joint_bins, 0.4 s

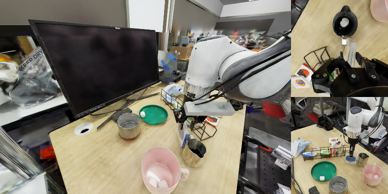R joints 15 6 5 -143 -1 148 67, 439 150 100, -2 -1 -100, 76 65 -2, 43. Camera 356 515 444, 58 -63 -51, -73 -68 1

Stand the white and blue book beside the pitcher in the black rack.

128 127 128 127 129 128 127 51
